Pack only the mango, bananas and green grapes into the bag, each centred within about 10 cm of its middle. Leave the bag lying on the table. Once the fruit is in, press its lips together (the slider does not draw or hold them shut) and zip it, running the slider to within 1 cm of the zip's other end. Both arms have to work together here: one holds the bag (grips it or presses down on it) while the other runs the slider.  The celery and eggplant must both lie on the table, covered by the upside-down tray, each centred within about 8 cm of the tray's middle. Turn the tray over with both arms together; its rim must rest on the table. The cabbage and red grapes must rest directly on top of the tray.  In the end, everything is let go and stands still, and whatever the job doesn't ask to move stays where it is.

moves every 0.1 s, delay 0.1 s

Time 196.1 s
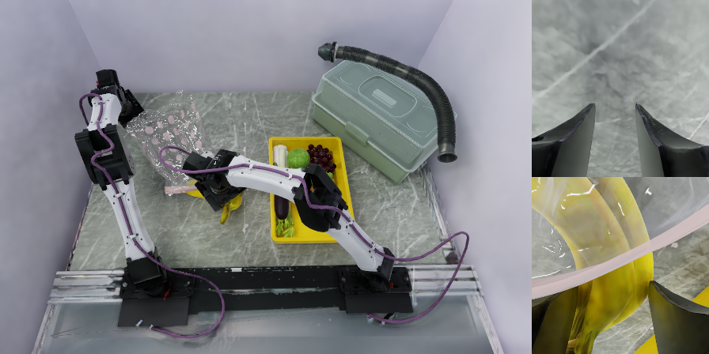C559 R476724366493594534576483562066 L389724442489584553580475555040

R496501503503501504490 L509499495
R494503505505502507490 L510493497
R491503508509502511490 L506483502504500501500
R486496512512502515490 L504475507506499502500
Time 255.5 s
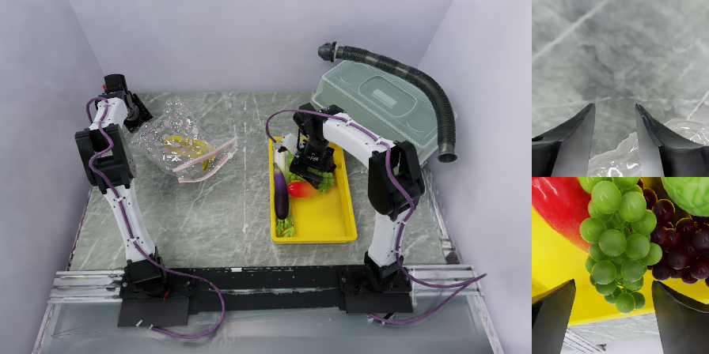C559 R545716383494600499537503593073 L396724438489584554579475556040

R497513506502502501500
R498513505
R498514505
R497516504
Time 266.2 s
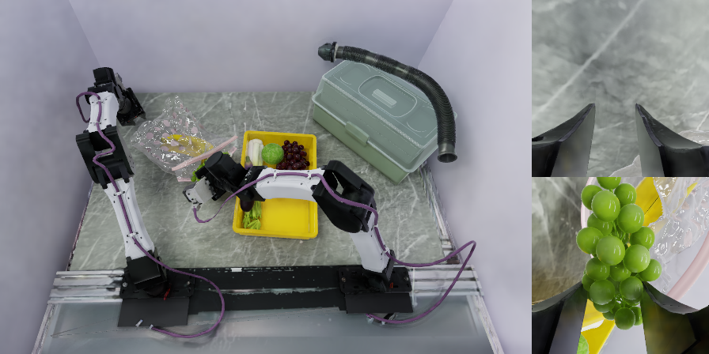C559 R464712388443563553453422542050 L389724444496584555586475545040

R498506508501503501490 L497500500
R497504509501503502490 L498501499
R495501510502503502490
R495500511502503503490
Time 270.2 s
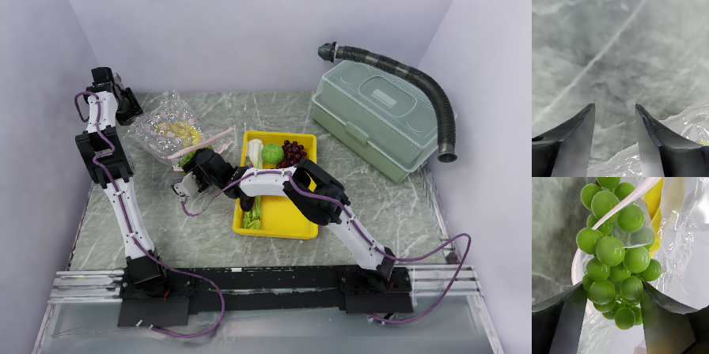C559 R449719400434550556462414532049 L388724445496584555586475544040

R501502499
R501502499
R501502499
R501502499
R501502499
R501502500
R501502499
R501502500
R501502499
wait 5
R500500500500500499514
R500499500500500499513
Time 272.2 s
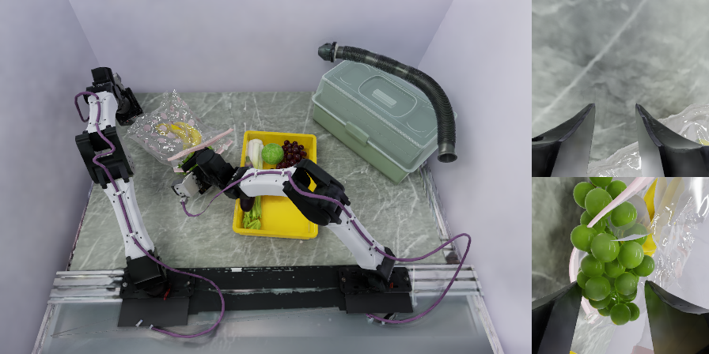C559 R449719400434550556461414532060 L388724445496584555586475544040

R522481481
R526471477
R521466480497503505479
R515468483495506508479
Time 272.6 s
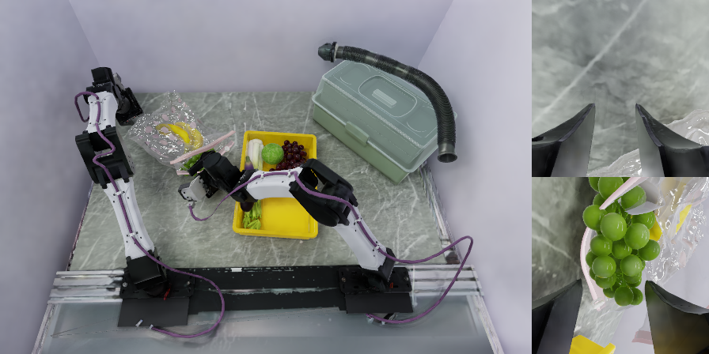C559 R457717396435552555459415532056 L388724445496584555586475544040

R512476485491510513485
R513483487487513515500
R515486487485515518500
R514482489484516520500
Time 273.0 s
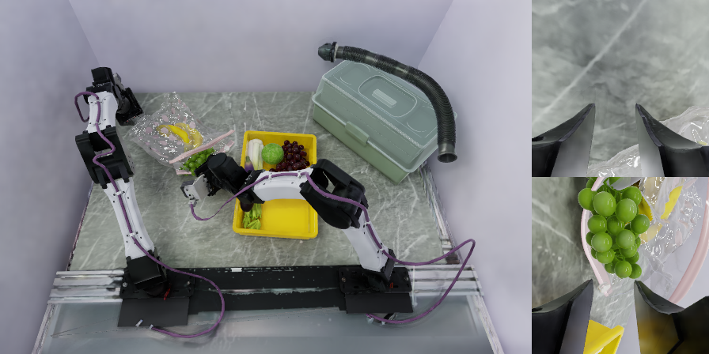C559 R460715393435552556468415542040 L388724445496584555586475544040

R512480491484517522500
R510480493484518523500
R508482496484517523500
R507486497483517523500
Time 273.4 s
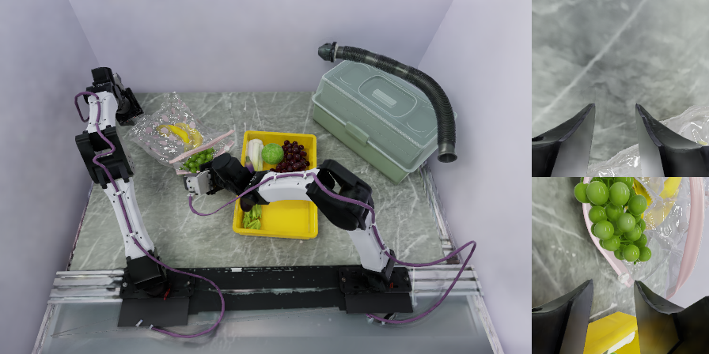C559 R464714391435550557491420560040 L388724444496584554586475544040

R506488499483516524500
R505488501483515525500
R504488502484515525500
R504486505484515526500
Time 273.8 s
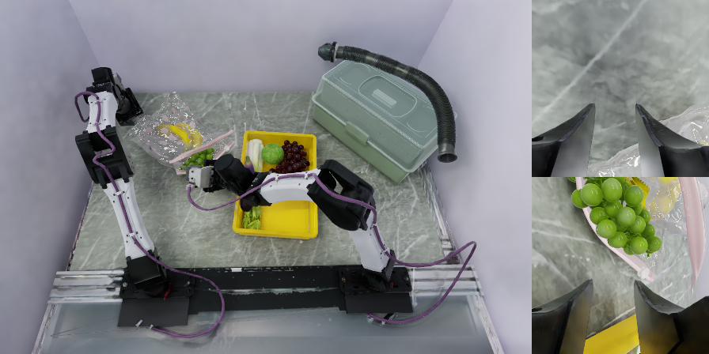C559 R465716390435548558513431571040 L388724444497584554586475544040

R502486505484514527500
R500487504484514527500
R500488504484513526500
R499489503484513526500
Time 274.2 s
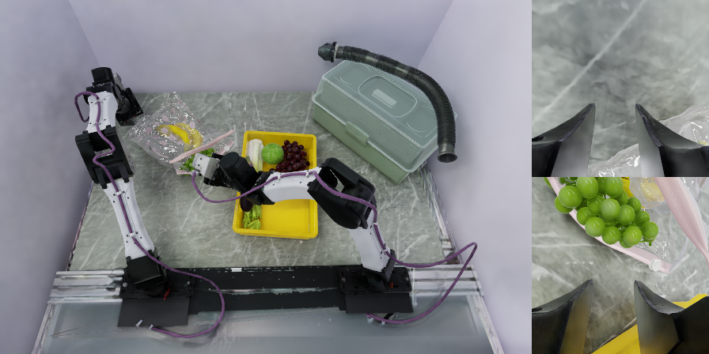C559 R466717392434544561536447577040 L388724444497584554586475544040

R499490503486511522500
R500492502488509518500
R499492501492506513500
R500494500494504509500
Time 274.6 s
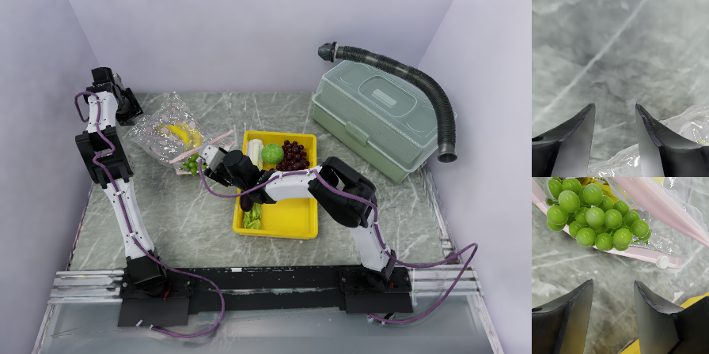C559 R465716393433540562549461578040 L388724444497584554586475544040

R501495499496502505500
R502496499497501503500
R502496500498501502500
R502496500
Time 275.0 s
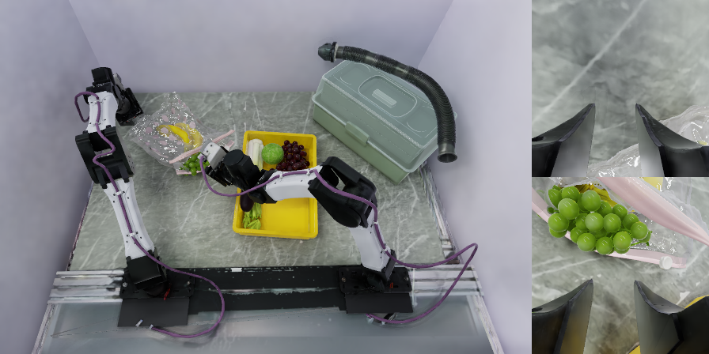C559 R465716393432539562552466578040 L388724444497584554586475544040

R502496500
R502496500
R502495500
R501494500
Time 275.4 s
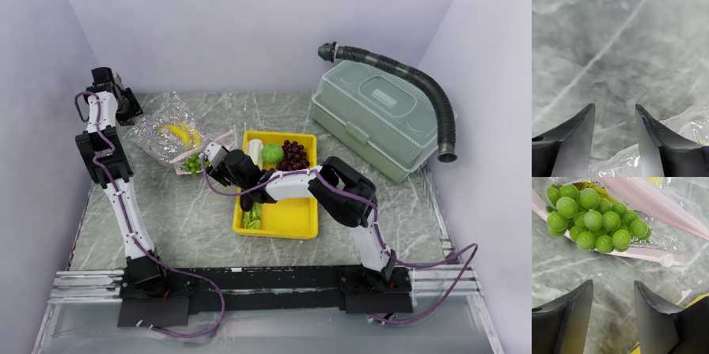C559 R465716393432539562553468578040 L388724444497584554586475544040

R501494500
R500496499
hold
R501502499
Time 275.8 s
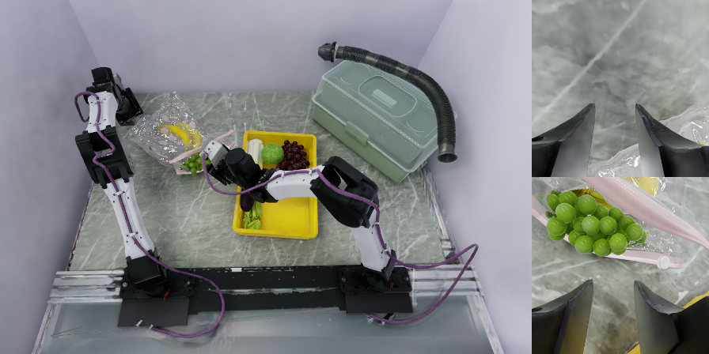C559 R465714393432538563554468578040 L388724444497584554586475544040

R501503499
R500503499
R500502500
hold
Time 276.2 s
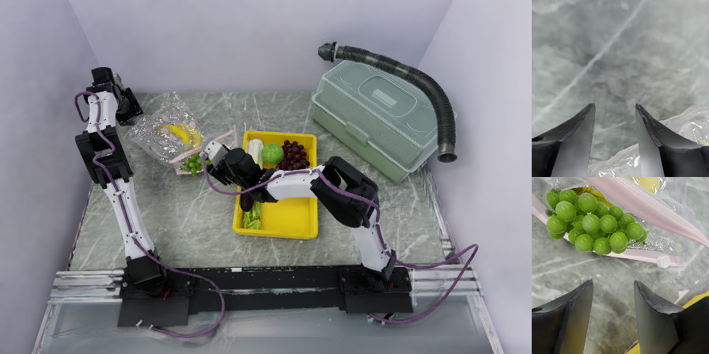C559 R465714393432539562554468578040 L388724444497584554586475544040

hold
R497502500498500503494
R494504501495501505494
R493505501493501507495
R491506502492501508500
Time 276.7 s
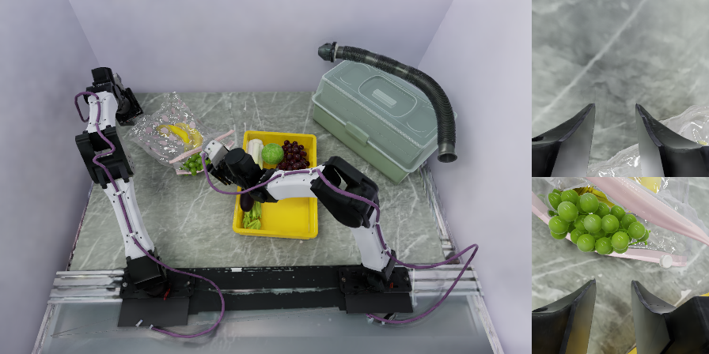C559 R465715392431539561554471579035 L388724444497584554586475544040

R490507504491501509500
R488508504490502510500
R487509505491502509500
R485509506492501508500
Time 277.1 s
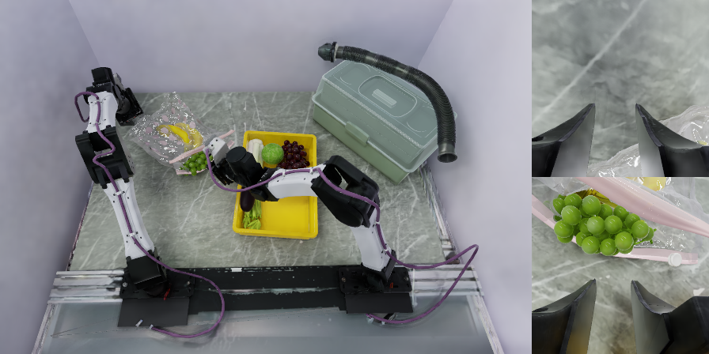C559 R464715392430539560557481580034 L388724444497584554586475544040

R484509508493501508500
R485508509494501507500
R485507510495501506500
R485507511495501506500
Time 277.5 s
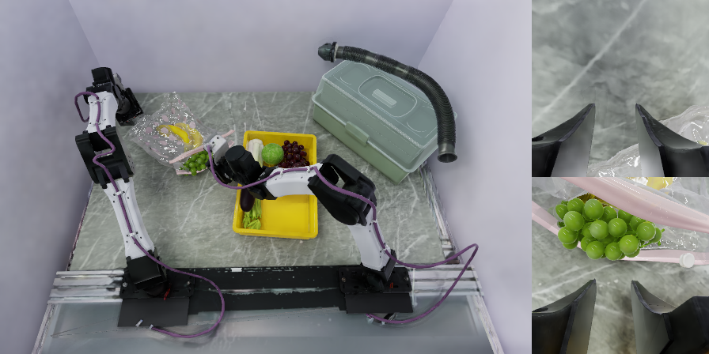C559 R462717393428539558559490580034 L388724444497584554586475544040

R484507511496501505500
R487507510496501504500
R488509509496501503500
R489510509496501503500
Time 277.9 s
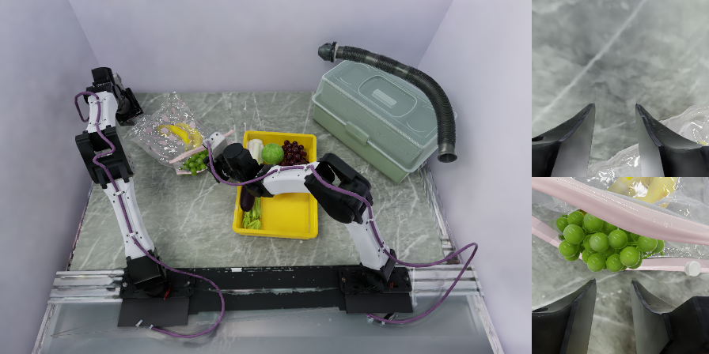C559 R460717394427538557560495580034 L388724444497584554586475544040

R488511510496501503500
R489511509496501503500
R489512509497501502500
R489512509499500502500
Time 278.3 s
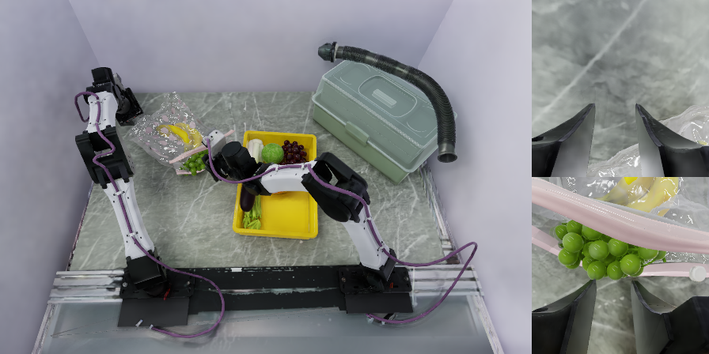C559 R458718395427538557561499579034 L388724444497584554586475544040

R487511510
R489511509
R488509510
R488508511501500503500
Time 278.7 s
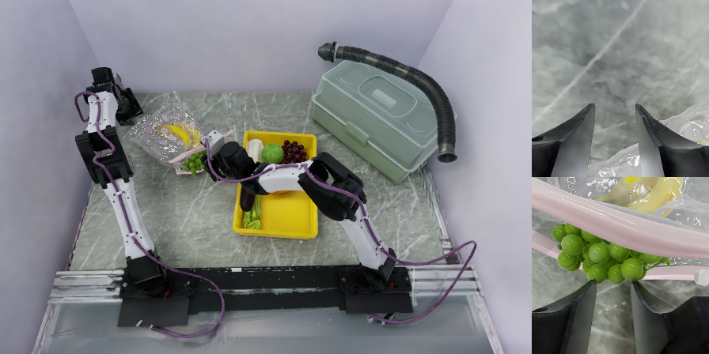C559 R456719396427538556560499580034 L388724444497584554586475544040

R486508512501499503500
R488509511
R487508511502500503500
R487506511502500503500
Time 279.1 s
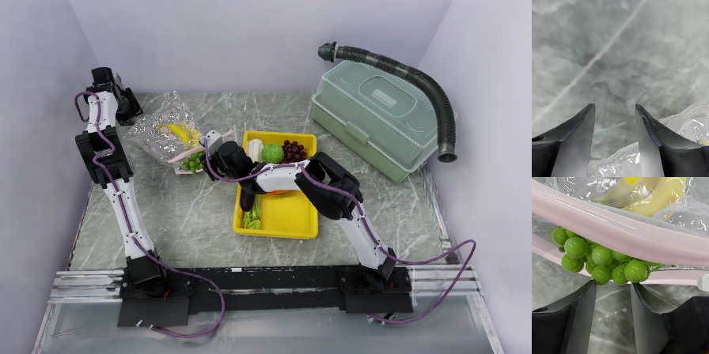C559 R455721397426538555560500580034 L388724444497584554586475544040

R485505512503500504500
R486504512502500504500
R486503512503500504500
R485503512503500504500
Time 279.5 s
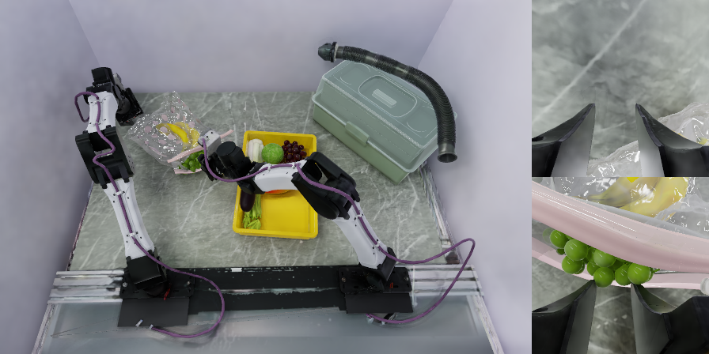C559 R453723398426538556560500580034 L388724444497584554586475544040

R484502513503500504500
R486502512503500504500
R486502512503500505500
R486501512504500505500
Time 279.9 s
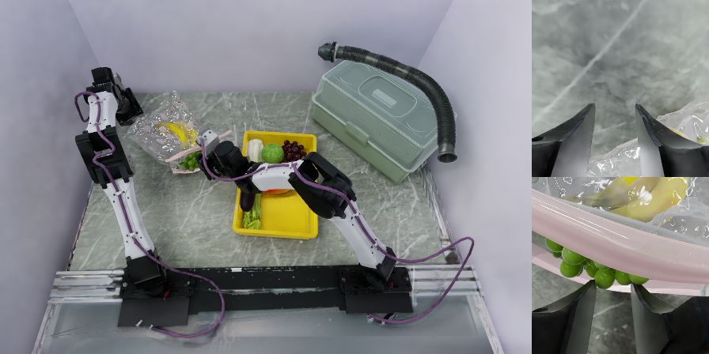C559 R451724400426537556560500580034 L388724444496584554586475544040

R483501513504500505500
R484500512504500505500
R486498510504499505500
R488496508504499505500
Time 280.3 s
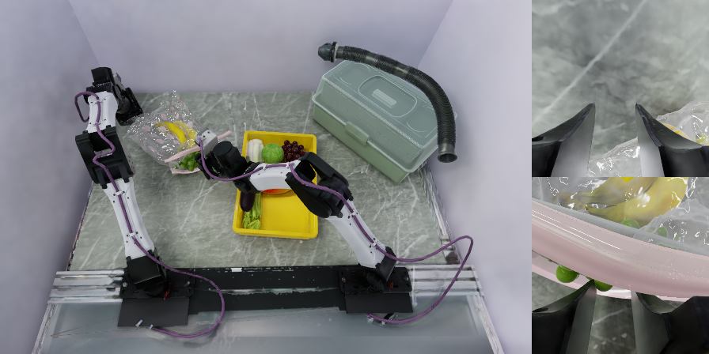C559 R450725401426537556560500580034 L388724445496584555586475544040

R489495508503499505500
R489495508503499505500
R489495508503499505500
R490495506503500504500
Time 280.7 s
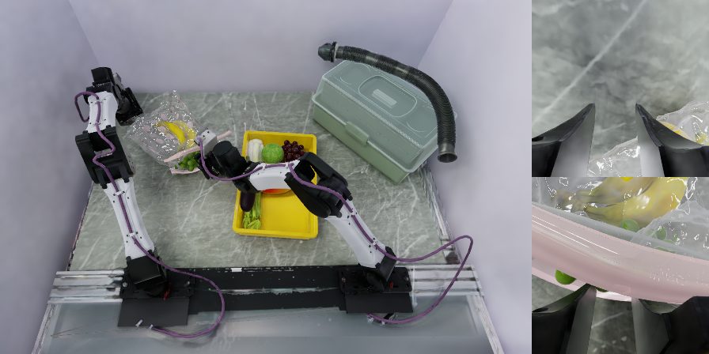C559 R449725402425536556560500580034 L388724445496584555586475544040

R493495504503500503500
R496494502502500502500
R497494502
R499496500
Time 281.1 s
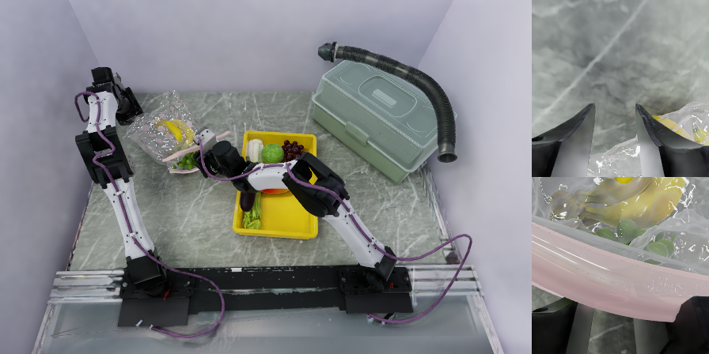C559 R447725403424532557560500580034 L388724445496583555586475544040

hold
R501501499
R502502499
R502502499
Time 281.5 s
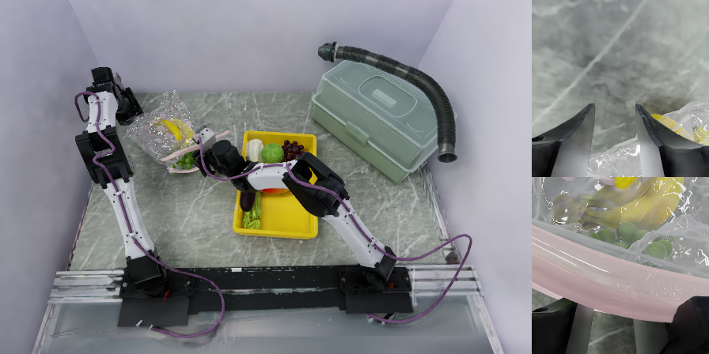C559 R447724403424532557560500580034 L388724445496584555586475544040

R502502500
R502502499
R502502499
R501502499
R501502499
R501502499
R501502499
R501502499
R501502499
R501502499
R501502499
R499502501
R496501502
R494501504500501500500
R491500505
R499496499500501500500
R509494491
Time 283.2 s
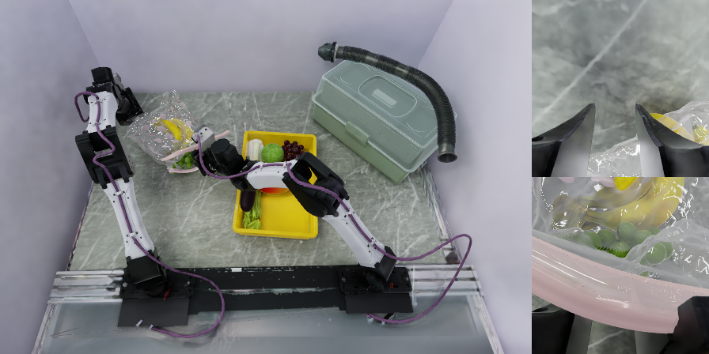C559 R446723404424532557560500580034 L388724445496584555586475544040

R519491483
R526485476499501499500
R525472476
R524469475501501501500
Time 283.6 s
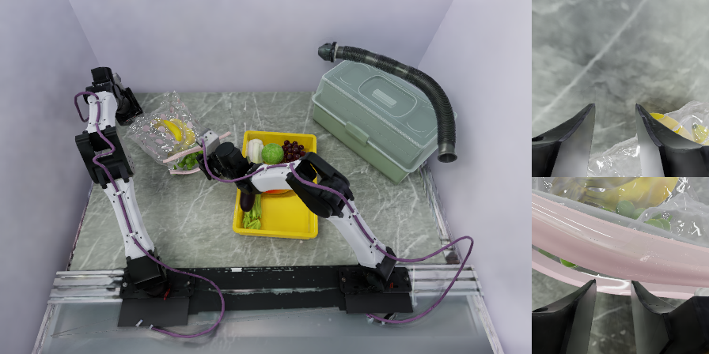C559 R452724400425536556560500580034 L388724444497584554586475544040

R524469475500500500516
R524469474499499498516
R529459471496495494512
R534453467492492489500
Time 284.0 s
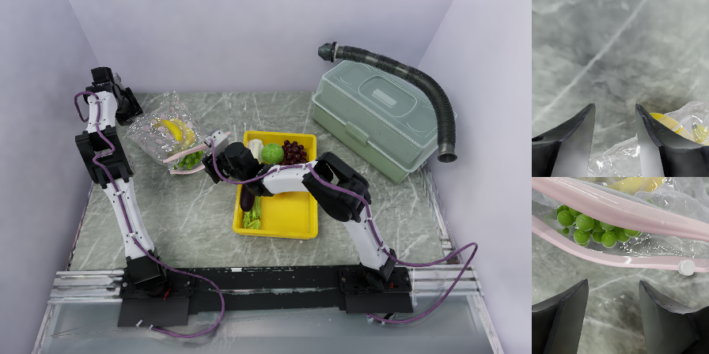C559 R461714394426537556560500580050 L388724444497584554586475544040

R541458466489488483522
R547468468487486479522
R546490475487485474516
R542504482487485471500
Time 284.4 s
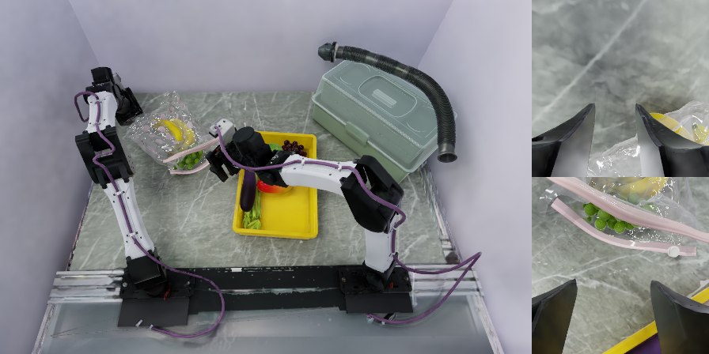C559 R471698387426549545552499586072 L388724444497584554586475544040

R540514483488485470500
R539517482488484470500
R541521483488484470500
R542524485487483469500
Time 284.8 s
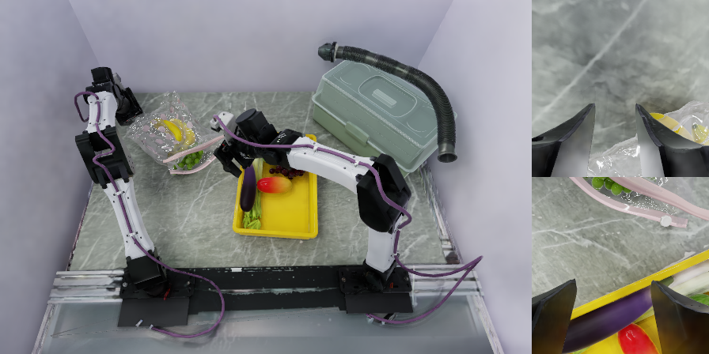C559 R479695385434567534541494591072 L388724444497584554586475544040

R543528486487483469500
R544528485486483469500
R545526483486483469500
R545522483487483469500
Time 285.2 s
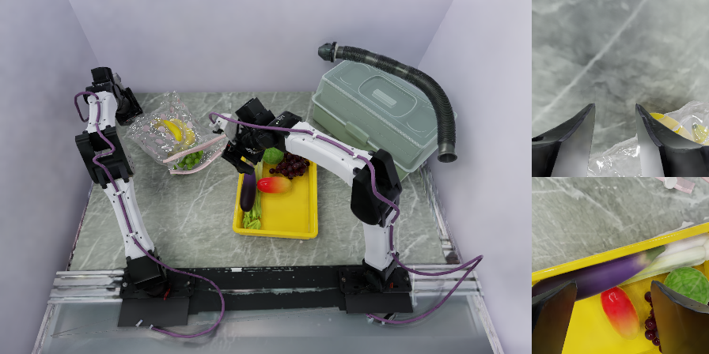C559 R489698385450584521527492596072 L388724444497584554586475544040

R545520483487484470500
R544519484488485472500
R540517486489488476500
R537515488490490478500
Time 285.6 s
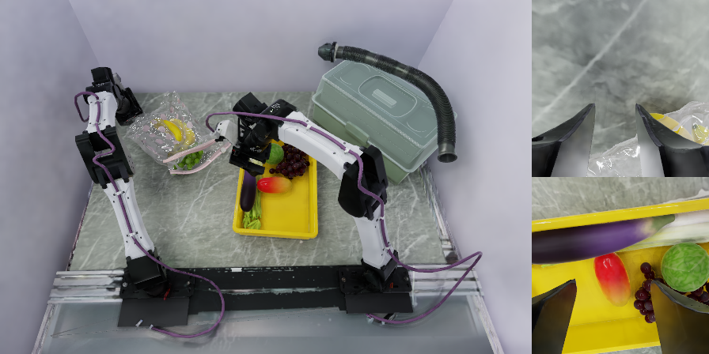C559 R497701384467594509512494599072 L388724444496584555586475544040

R533512490491492481500
R529510491492493482500
R527510491493493484500
R525510492493494485500
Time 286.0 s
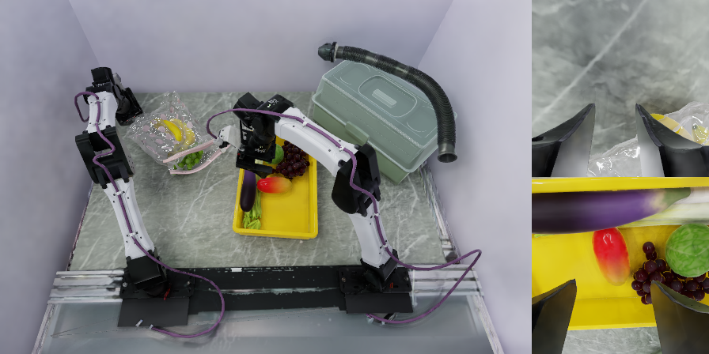C559 R502702383478597504505497600072 L388724445496584555586475544040

R524510492493494486500
R523509493493495486500
R521509493494496487500
R518508493494497489500
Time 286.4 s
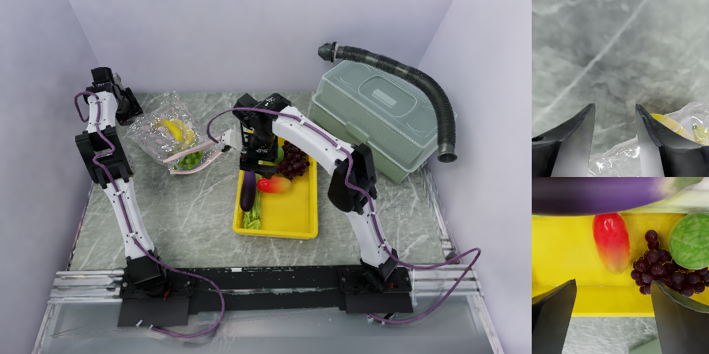C559 R505702383485599502501498600072 L388724445496584555586475544040

R516507493495498491500
R513506494495498493500
R512506494495498494500
R511506495495499494500
